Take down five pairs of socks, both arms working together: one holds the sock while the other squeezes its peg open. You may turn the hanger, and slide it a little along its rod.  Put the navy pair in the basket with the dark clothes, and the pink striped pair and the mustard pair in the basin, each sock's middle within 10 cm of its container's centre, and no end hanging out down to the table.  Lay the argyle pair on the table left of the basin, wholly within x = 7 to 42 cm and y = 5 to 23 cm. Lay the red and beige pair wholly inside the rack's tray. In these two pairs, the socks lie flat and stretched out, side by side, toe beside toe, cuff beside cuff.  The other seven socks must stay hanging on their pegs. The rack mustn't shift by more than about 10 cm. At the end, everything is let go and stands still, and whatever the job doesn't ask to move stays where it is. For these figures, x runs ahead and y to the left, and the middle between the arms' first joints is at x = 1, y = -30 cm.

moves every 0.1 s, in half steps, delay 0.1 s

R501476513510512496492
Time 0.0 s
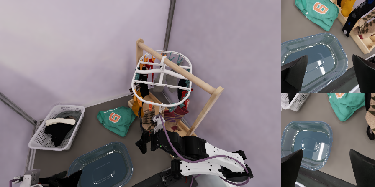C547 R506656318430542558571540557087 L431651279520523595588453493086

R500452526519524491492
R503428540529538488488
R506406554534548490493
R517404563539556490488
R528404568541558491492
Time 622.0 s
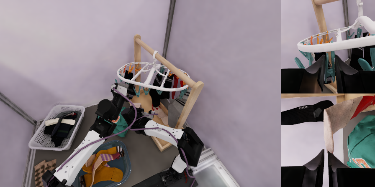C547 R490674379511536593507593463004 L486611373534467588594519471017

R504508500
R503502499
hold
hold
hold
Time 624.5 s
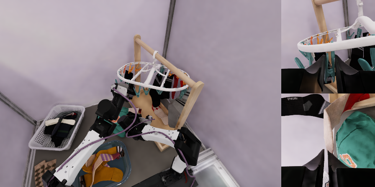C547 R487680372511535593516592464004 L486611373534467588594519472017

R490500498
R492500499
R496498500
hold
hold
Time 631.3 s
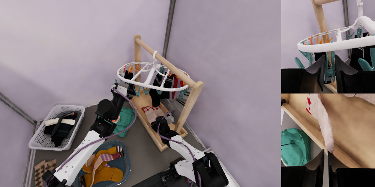C547 R527706367489557582567565464004 L486611373533467588594519472017

R500514500
R500514500
R500514500
R501512498
R501508498
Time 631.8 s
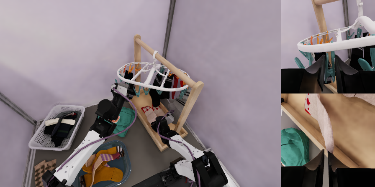C547 R527707367489557581568564464004 L486611373533467588594519472017

hold
hold
hold
R503512497501500498497
R505522493502500496497
R506530492502498494497
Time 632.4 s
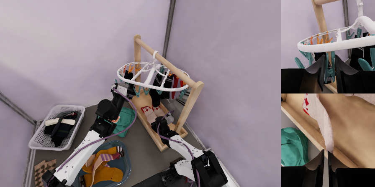C547 R527708367488557581568564464004 L486611373533467588594519472017

R508530492505498493497
R506524496507498494497
R507520499509500495497
R503508503508500497521
R502498505508502497521
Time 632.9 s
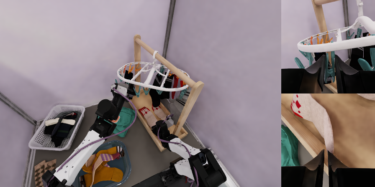C547 R528716364489558581571562466005 L486611373533467588594519472017

R501492507505502498519
R501492507
R505496504
R503496503
R503496503
R503496503
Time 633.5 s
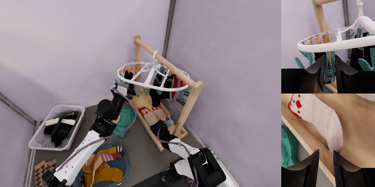C547 R528716364489557582571562467024 L486611373533467588594519472017

R503496503
R503486493
R501476481
R503468473501498498500
R500466468
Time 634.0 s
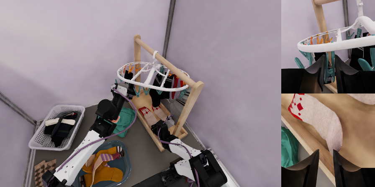C547 R529712364490554584571563468024 L486611373533467588594519472017

R503480477494488482500
R502488490493480471500
R500486504493472460500
R497480512494466456500
R497478512495462455495
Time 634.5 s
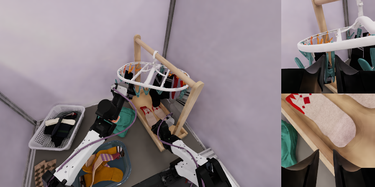C547 R530709362491557582582551474024 L486611373533467588594519472017

R495480511495460455495
R494482508495458455495
R492482508493458454500
R492482510492458456500
R492478510494458456500
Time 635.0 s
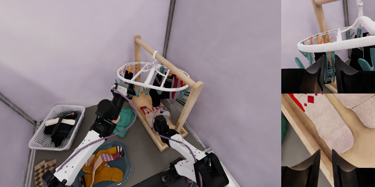C547 R530706366491560580596528490019 L486611373533467588594519472017

R494480510494458456500
R492480508494456456500
R490480509492456456494
R490478509492456456494
R488478508492456456494
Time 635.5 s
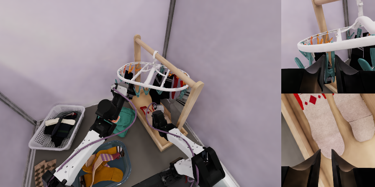C547 R531702369492564576599500511016 L486611373533467588594519472017

R491480507494456456500
R487484516492460458500
R485488526488464460500
R474494548482470466500
R468500562477476473500
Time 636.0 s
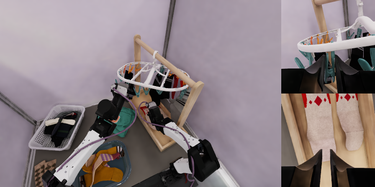C547 R528700375492570571591475535012 L486611373533467588594519472017

R475500544479484483500
R478504538479486487495
R480504528479488489495
R472502536478488491500
R477502523481490494500
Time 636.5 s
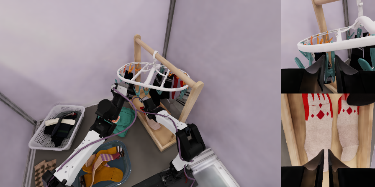C547 R523701387496578563584468544005 L486611373533467588594519472017

R484504513483490495496
R488502508484492498500
R486498514486492498500
R486500514485494500500
R488500508485494500500
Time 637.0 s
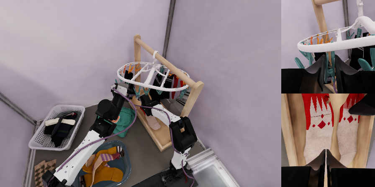C547 R520703391498581558581467549000 L486611373533467588594519472017

R489500506485496500500
R491500507487496501500
R491500507487496501500
R493500501488496502500
R494498498490498502500
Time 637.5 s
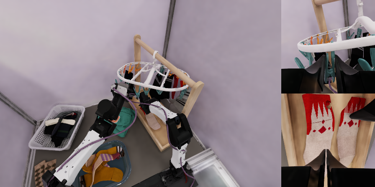C547 R519703394499584555579467552000 L486611373533467588594519472017

R498496495492498503500
R498494495493498506500
R495494496493498506500
R495494496493498506500
R497496497494500504500
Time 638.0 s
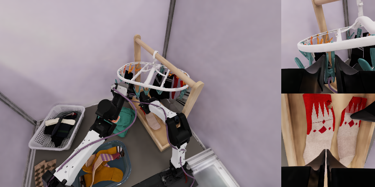C547 R519703394499585553579468553000 L486611373533467588594519472017

R497500497
R498504495
R500504496
hold
hold
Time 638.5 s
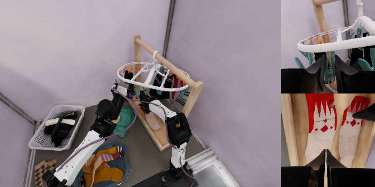C547 R519703393498586551579470554000 L486611373533467588594519472017

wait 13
R495516522
R491534542
R488552560
R488564566
R490558550
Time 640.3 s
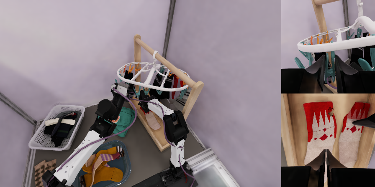C547 R517709400499586551580470552000 L486611373533467588594519472017

R489546537
R488536523504494502500
R490534520504494502500
R491540516502494501500
R493548512
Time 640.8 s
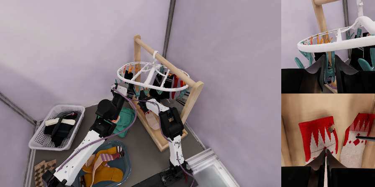C547 R515715405498585553581470551000 L486611373533467588594519472017

R495554507496494498500
R496556505496494498500
R497546501496494498500
R500536496496494498500
R509504478494494498500
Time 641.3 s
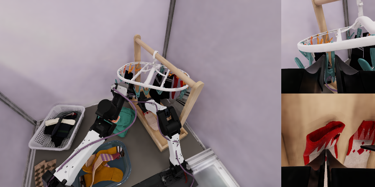C547 R514720408498584554581470551000 L486611373533467588594519472017

R515476463494494498500
R526460442493494497500
R534444423493494497500
R540450408494494498500
R544470399494494498500
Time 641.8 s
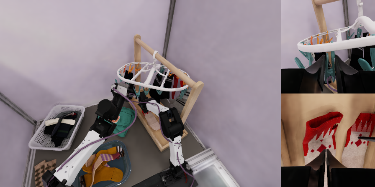C547 R517713402497584554581470551000 L486611373533467588594519472017

R541498402493494497500
R540508404493494497500
R538508410494494498500
R533504416
R532498418
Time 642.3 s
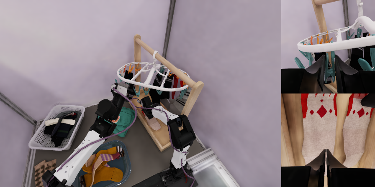C547 R526712385499586551580470552000 L486611373533467588594519472017

R533500416
R530506422
R521518439
R512530460
R509546467
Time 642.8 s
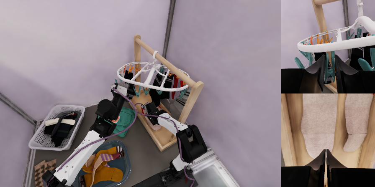C547 R531710375498585553580470551000 L486611373533467588594519472017

R509552469
R506550474
R505546478
R507546479
R505548478
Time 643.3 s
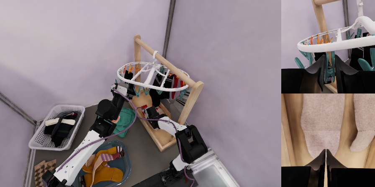C547 R532718371498585552580470552000 L486611373533467588594519472017

R504538480
R502528484
R492496492
R486468496
R476444505501496498514
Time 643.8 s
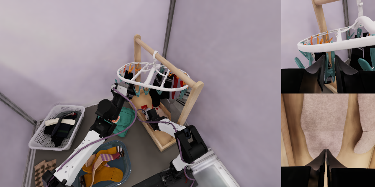C547 R532720371498585553580470551000 L486611373533467588594519472017

R470422516506498500507
R455418520518500503511
R450416520527504507500
R445414527536506508514
R442410535541508511510
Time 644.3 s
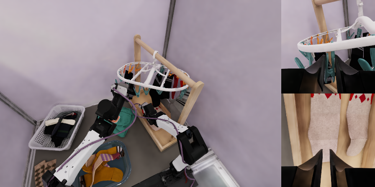C547 R523706376494578562581468549014 L486611373533467588594519472017

R439400548547510513516
R437394554550512514510
R456418542538510512507
R476446527526508506500
R495476513514506504500
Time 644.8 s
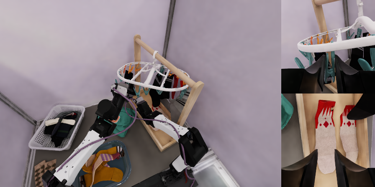C547 R514692383492563577585463539029 L486611373533467588594519472017

R500488506508504501500
R497490503506502500500
R497492503
R497494501
R496496498
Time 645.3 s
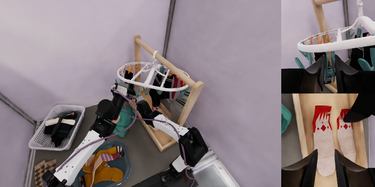C547 R514690384493560580586462536029 L486611373533467588594519472017

hold
hold
hold
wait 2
R497490471500496506500 L488496512500504500500
R493478443499490513500 L476492527500508500500
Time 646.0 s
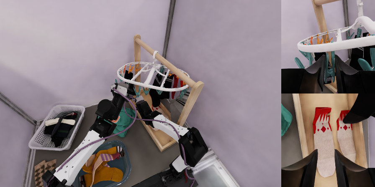C547 R513689384493559581586462535029 L486611373533467588594519472017

R492472425499486517500 L470488535500510500500
R491474412497482518500 L466486544500514500500
R489488407491480516500 L467492547499514497500
R488502408488478512500 L474496546497514497500
R487506406486478512500 L474498546495514496500
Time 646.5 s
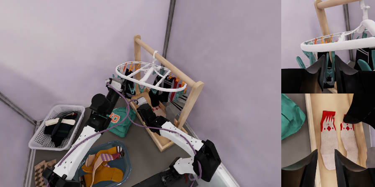C547 R511677371478551583587472540029 L480608380539466585592522467016

R488506404486478512500 L474496548495514496500
R489506407486478512500 L474494546495514496500
R489506407486478512500 L480500533495508496526
R490506405486478512500 L488504519493504495526
R490510409485478509500 L492510510493502497520
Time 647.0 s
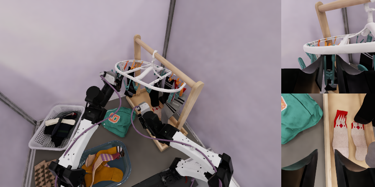C547 R508670355462545581585483550029 L475606387544465583590521461041

R489510407485478509500 L492508508493502497500
R490510409486480507500 L489508511495500496500
R490512414487482505500 L486510514495498496500
R496510416490484504500 L477514497494498498500
R499506419491486505500 L466516477494496498500
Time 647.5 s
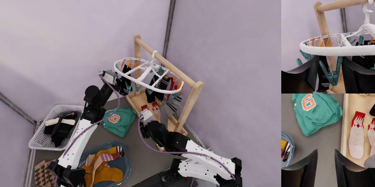C547 R504664337444540572578495563029 L476606386547466582588521458042

R501502425494488504500 L459514463494496498500
R505510452494496500500 L447480430501496492500
R510518482496502494500 L441444408509496489500
R510522502496508490500 L445438412512496488500
R508522506498506490500 L453450415508496486500
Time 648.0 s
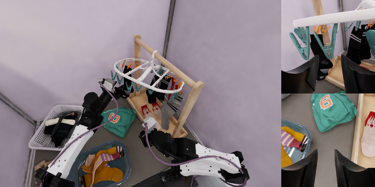C547 R504661327436536567573502569029 L473617378548476584588519455042

R507522505498504490500 L459476420499496487500
R505520504498502488500 L465512418488496488500
R504520502498500490500 L470506442491496490500
R501516503498500490500 L474502437491496490500
R501510503 L474508433488496488500
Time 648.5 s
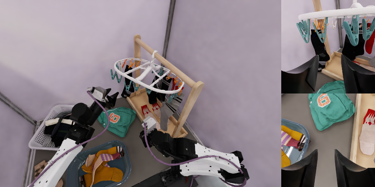C547 R505662327438539568574500567029 L468615363548476584588514454042

R500506500 L475526425483498489500
L479516435485496489500
L483512443487496490500
R498496499 L484518454484496491500
R498496499 L485532459482496492500
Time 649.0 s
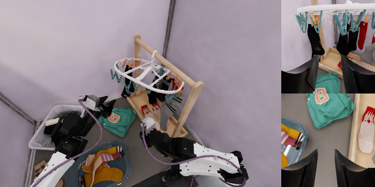C547 R505664328440541569575498567029 L466617349549479585587508451042

R498496499 L484530465483494493500
R497496497 L486524470485494494500
R497496497 L486520477487494495500
R499496497 L486518481489494495500
R498496499 L485520483489492495500
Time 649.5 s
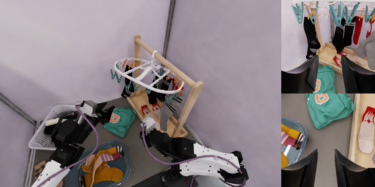C547 R505664328440541568575499567029 L465620344550483585587504450042

R498496499 L485520483489492495500
L486518481489494495500
R500496500 L486514486491494496500
L488512493493494497500
L488512497494492498500
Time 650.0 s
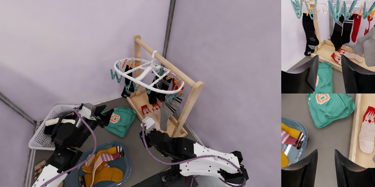C547 R505664328439541568574499567029 L465621340549485586587501450042

L489514500494492498500
L489512500494492498500
L489508500494494498500
L490504498496494498500
L494504500
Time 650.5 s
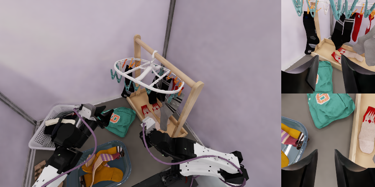C547 R505664328439541568574499567029 L464622340548486587588500452042

L496504500
L499504502
hold
hold
hold
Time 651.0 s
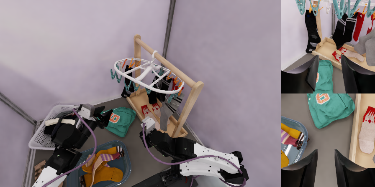C547 R505663328439541568574499567029 L463623340546487588588500453042

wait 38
L479512483493494501500
L456526464488488504500
L436540450481484505500
L440532451483484504500
L431530452483482504500
L425542456478480506500
L416564452471476507500
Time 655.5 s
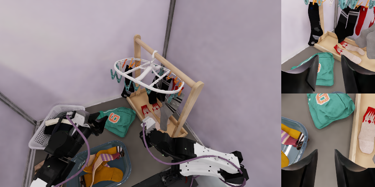C547 R505663328439541568574499567029 L456627332542494591591498458042

L432554461476480505500
L432554456476480505500
L430556456474480506500
L417564448471476507500
L434552455476480505500
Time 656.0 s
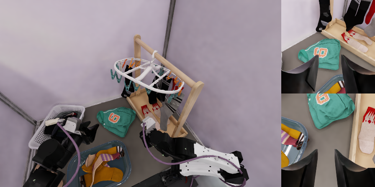C547 R505663328439541568574499567029 L444633324532506595595498468042

L433556453476480505500
L431560452474480506500
L421568445471476507500
L437556454476480505500
L438558451476482505500
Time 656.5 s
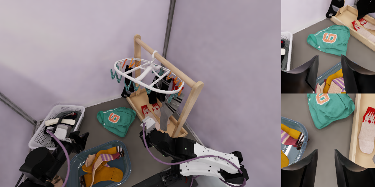C547 R505663328439541568574499567029 L433640315521517596598497479042

L434562451474482504500
L425570445470480505500
L427574441468480504506
L433576442469484502506
L442576448470488500505
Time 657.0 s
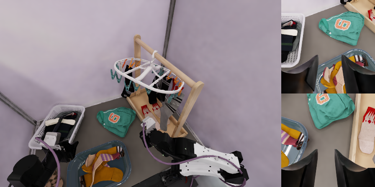C547 R505663328439541568574499567029 L420647307507529595600497493047

L443580448470488498506
L448578448471490497506
L455572451475492498500
L454570450476492496506
L454570450474494496506
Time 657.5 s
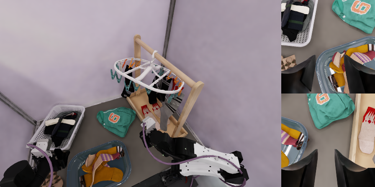C547 R505663328439541568574499567029 L407658299496542591600496506054

L458566454476494494500
L459568453474494494506
L461572453474496494506
L463568454476496494500
L461570453474496494506
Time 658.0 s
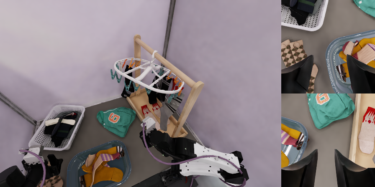C547 R505663328439541568574499567029 L395668291487553584598496517064

L461572453475496492505
L464566457477496493500
L462568456478494491506
L463568454478494491506
L464562457480494492505
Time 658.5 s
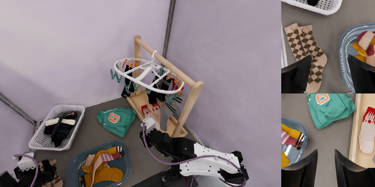C547 R505663328439541568574499567029 L385678284482563575596497526074

L462566456478494491506
L466562458478494491506
L468560458480494492500
L483548467486496492500
L486540470488498493506
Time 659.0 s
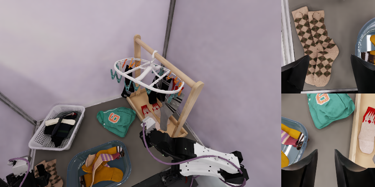C547 R505663328439541568574499567029 L376687277478572566594498533080

L487536473490496494506
L485534474490496494500
L487532475490496494500
L489528480491496496500
L489526480491496496500
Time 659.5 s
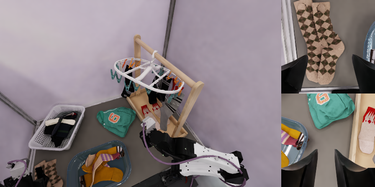C547 R505663328439541568574499567029 L373691275479576562593498535086

L491524481493496497500
L489524480493494497500
L489522480493494497500
L492520482494496498500
L495516485494496498500
